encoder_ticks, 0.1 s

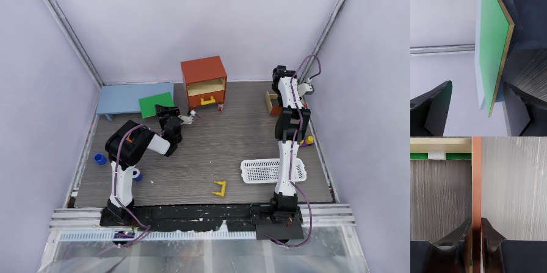R joints -7 151 144 -75 42 78, 514 -444 57, 4 -67 -74, -100 -6 0, 8. L joints -32 120 50 60 -48 81, 462 194 110, 95 29 -12, -10 -6 -99, 62. Camera -164 -24 929, 51 0 -86, -1 -100 -1
1973,3767,3683,1199,2521,2934,8,1685,3418,2621,2735,1497,2974,62

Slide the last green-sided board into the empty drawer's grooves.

1973,3767,3683,1199,2521,2934,0,1697,3419,2621,2720,1514,2983,62
